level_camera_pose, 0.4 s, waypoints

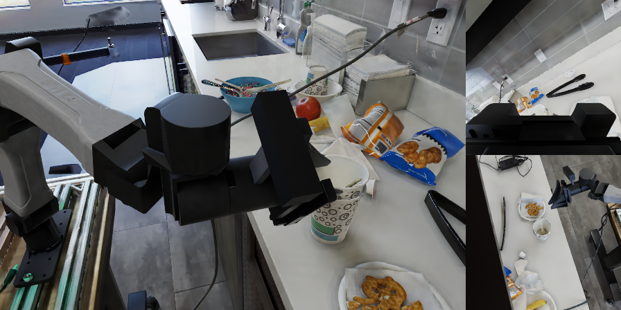R 110 250 313, 95 6 31, 23 55 -80, 38. Camera 445, -2 56 83, 100 3 0
R528563328595506531523555420038

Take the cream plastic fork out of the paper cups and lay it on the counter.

R540563331594508532523554419038
